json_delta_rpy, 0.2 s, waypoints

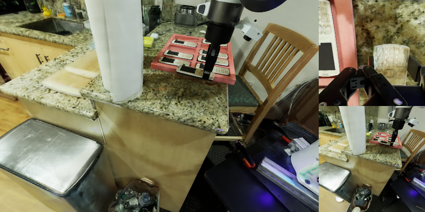R 382 217 61, 2 1 -100, -68 73 0, 54. Camera 31 608 335, 64 -38 -66, -46 -88 6

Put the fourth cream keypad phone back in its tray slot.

{"arm": {"position": {"x": 74.4, "y": -50.0, "z": 12.7}, "rotation": {"roll": -1.2, "pitch": 0.9, "yaw": 1.5}, "grip": 0.15}}
